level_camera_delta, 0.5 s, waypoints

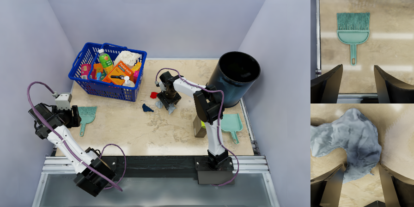R 103 961 519, -9 99 12, 81 0 59, 62. L -398 786 348, -1 71 71, 100 0 1, 55. Camera 978, 1 88 48, 100 -1 0

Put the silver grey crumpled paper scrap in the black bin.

R496502506502500501482 L500500500500500500500
